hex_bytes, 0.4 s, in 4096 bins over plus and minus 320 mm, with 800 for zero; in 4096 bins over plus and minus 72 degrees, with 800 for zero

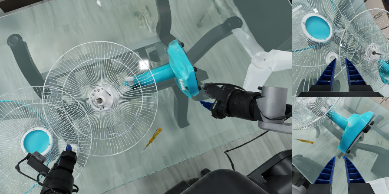R 222 950 263, -48 81 35, 46 -11 88, 29. L -288 980 75, -12 74 66, 51 -52 68, 29. Camera 1084, 0 96 27, 100 0 0

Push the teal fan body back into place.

7F57F47E9800800800B4D8008027D4800800800B42
